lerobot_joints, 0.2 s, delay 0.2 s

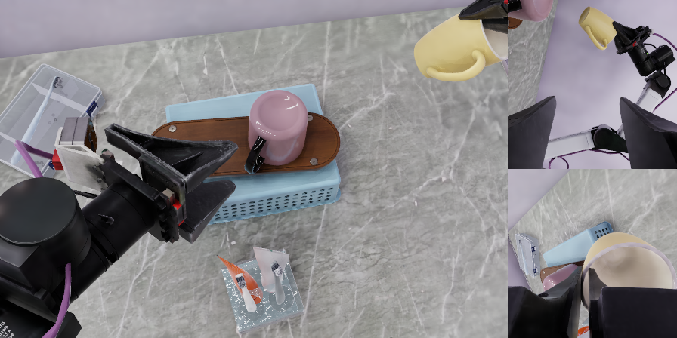R joints -12 120 138 -68 -23 34, 495 -323 301, 66 27 -70, -37 -70 -62, 7. L joints -31 73 57 0 14 -92, 318 26 313, 67 -69 -26, 26 -11 96, 66. Camera 134 15 743, 38 -6 -92, -14 -99 0
{"right_j1.pos": -12.2, "right_j2.pos": 120.2, "right_j3.pos": 137.6, "right_j4.pos": -67.8, "right_j5.pos": -23.4, "right_j6.pos": 34.1, "right_grip.pos": 8, "left_j1.pos": -30.7, "left_j2.pos": 73.2, "left_j3.pos": 57.2, "left_j4.pos": -0.2, "left_j5.pos": 14.3, "left_j6.pos": -92.0, "left_grip.pos": 74}

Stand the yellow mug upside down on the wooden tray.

{"right_j1.pos": -8.4, "right_j2.pos": 114.7, "right_j3.pos": 127.8, "right_j4.pos": -60.8, "right_j5.pos": -40.5, "right_j6.pos": 50.9, "right_grip.pos": 0, "left_j1.pos": -30.6, "left_j2.pos": 73.6, "left_j3.pos": 57.2, "left_j4.pos": 3.5, "left_j5.pos": 13.1, "left_j6.pos": -96.8, "left_grip.pos": 75}
